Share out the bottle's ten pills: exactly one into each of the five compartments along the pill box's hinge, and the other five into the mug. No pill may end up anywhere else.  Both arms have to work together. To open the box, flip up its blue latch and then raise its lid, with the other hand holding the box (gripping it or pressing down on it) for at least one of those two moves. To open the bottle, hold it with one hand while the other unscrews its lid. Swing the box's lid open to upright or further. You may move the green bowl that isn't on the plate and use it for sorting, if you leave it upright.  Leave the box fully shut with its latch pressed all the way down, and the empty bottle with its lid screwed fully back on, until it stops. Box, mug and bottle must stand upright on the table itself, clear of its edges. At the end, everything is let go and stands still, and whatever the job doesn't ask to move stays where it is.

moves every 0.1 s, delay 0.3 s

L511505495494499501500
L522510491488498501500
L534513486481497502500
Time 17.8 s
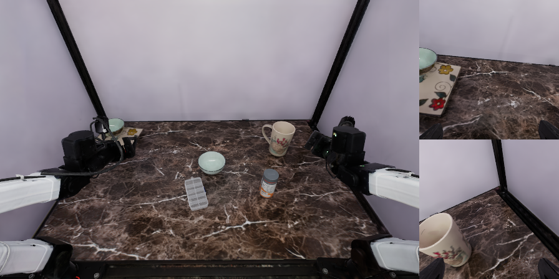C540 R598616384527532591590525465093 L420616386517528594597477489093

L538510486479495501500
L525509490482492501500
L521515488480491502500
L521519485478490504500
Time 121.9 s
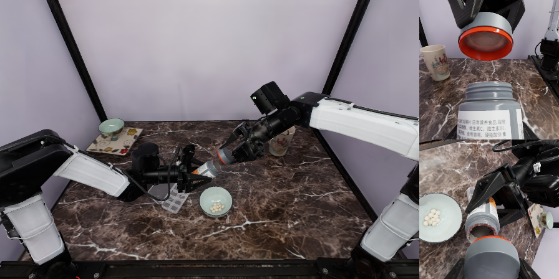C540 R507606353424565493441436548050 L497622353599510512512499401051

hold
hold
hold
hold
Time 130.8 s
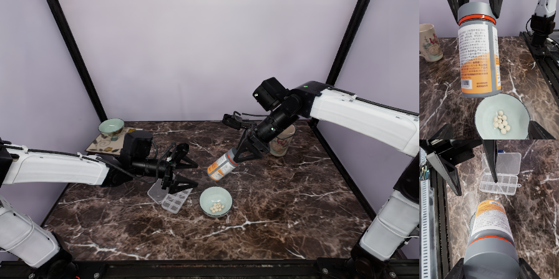C540 R516607355436576492520527594050 L487621350594533505505500400071

R537529504501497477490 L500529494495501523494
R541530506501496475490 L500525493497501524490
R543532507501496473490 L498526492497501526491
R538529506500497476490 L499522494497501522494
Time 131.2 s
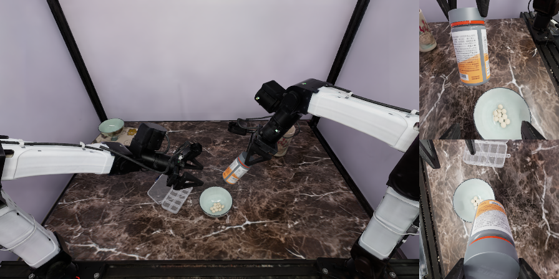C540 R525613357452587493522520595050 L491622349587549503502502400059

R541530506501497474490 L500522493497502523491
R545530507501496472490 L497525493497501526491
R540526505500497475490 L496522494497501523494
R541533503499497475490 L497524492497501524491
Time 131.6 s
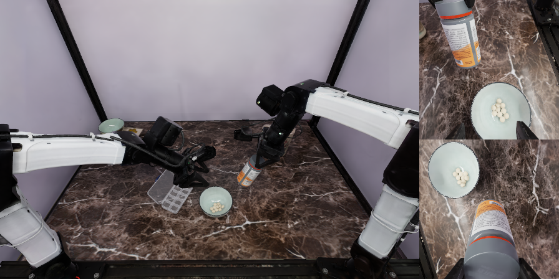C540 R534619360468595496523512596050 L495624349578563501499503400049

R539537501498497476490 L494527492497501526491
R534534499497497480490 L494524494497501522494
R525533499497498484490 L493530493497501520483
R517530499497498488490 L488533492497500517483
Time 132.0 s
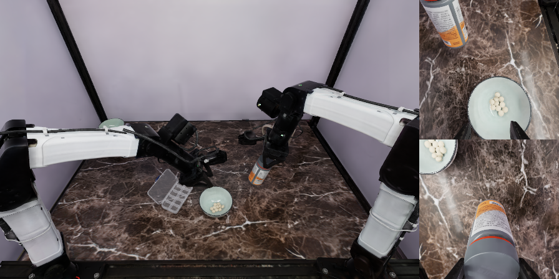C540 R542624363484599501523503597050 L498627348565576500496503400036

R512531498497499491490 L490532494497500515489
R510526498497499492490 L493525495498500512500
R509523498497499493490 L493521497498500508500
R508520498497499493490 L493517498499500506500
